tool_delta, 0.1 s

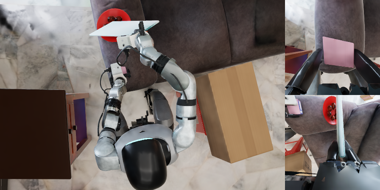R 26 994 234, -15 88 45, -22 -48 85, 8. L -53 1269 96, -2 87 49, 97 -10 22, 70. Camera 1898, 5 100 -2, 100 -5 0

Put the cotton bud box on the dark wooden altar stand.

R500500500500500500492 L499499500501500501494
